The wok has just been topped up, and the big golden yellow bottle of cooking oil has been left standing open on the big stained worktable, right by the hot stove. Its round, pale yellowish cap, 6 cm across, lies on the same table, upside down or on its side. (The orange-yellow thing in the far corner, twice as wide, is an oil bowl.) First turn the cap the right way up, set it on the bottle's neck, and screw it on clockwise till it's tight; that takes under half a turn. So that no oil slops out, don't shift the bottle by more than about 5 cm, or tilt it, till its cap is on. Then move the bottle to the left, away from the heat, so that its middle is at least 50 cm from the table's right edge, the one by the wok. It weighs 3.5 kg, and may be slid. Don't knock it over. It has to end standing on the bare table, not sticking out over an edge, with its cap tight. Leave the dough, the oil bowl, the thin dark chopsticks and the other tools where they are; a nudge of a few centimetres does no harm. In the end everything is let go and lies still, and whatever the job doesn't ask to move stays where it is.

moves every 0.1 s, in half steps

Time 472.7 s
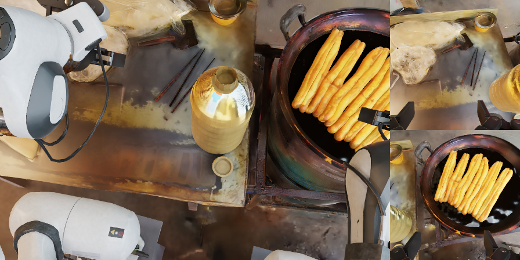C569 R602665320512586549597501476089e549624178 L450665356509587549598502479090e432626205

R493508499496488497500 L506500499499500498500
R484516500494478497500 L511498499497502495500
R472528499489464492500 L521498497493504492500
R463534500488454491500 L530496497492504489500
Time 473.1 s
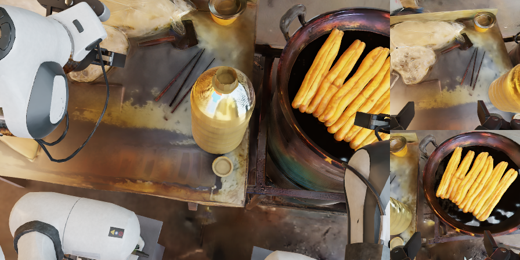C569 R600668320509588547599498486089e550624177 L451665356510587549598501478090e431626205

R461538499485448490500 L538494495490506485500
R461538499485444490500 L541490496490506485500
R462538498485444490500 L541486496489506483500
R464538497484444488500 L542486498487506484500
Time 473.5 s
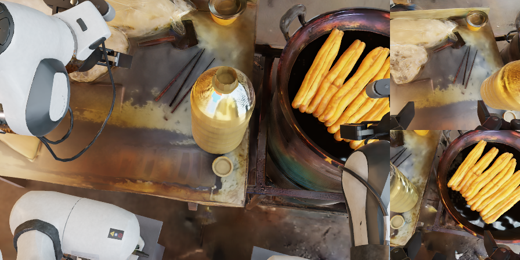C569 R593673319501591542599493513089e558623177 L456665355516587546597495476090e429625206

R465538499486444487500 L540486499486506483500
R467540498486444487500 L540486499486506483500
R467540498486444487500 L540484499486506483500
R466540496483444486500 L540484499486506483500
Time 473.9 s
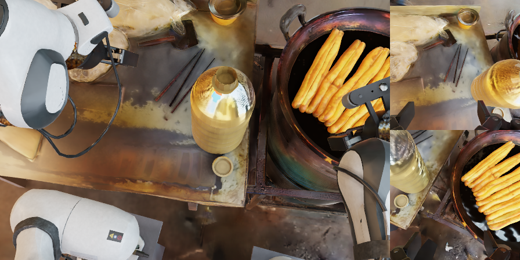C569 R588680319495594535591490540089e565621178 L460665354522588542596488474090e427623209

R466538496483444486500 L540484499487506484500
R467538498483444486500 L540484499487506484500
R468536499484444488500 L541484496487506484500
R468536499484446488500 L541484496486506483500
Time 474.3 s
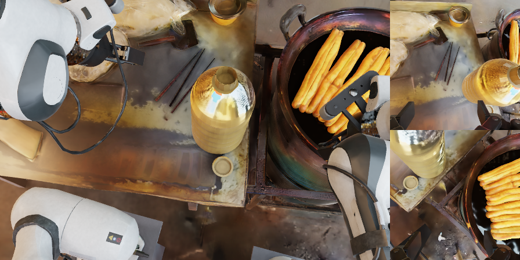C569 R581686318492596526576489564089e572618181 L465664354528588537594482472090e425621211

R470536498484446488500 L541484496486506483500
R470534498483444486500 L539484497486506483500
R470534500485444485500 L540484499487506484500
R472532499485444485500 L540482499487506484500
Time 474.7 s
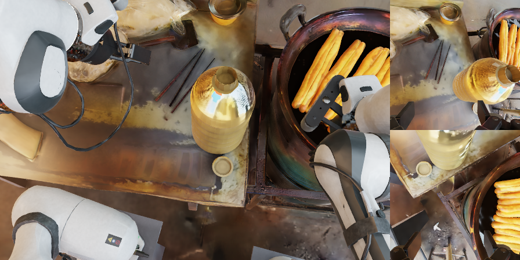C569 R576692317492598517558490581089e576615185 L469664353534588533592475470090e423620214

R473532501483444486500 L542482498487506484500
R473532501483444486500 L541482496486506483500
R474532503483444486500 L539482497486506483500
R474530503483444486500 L539482497484506484500
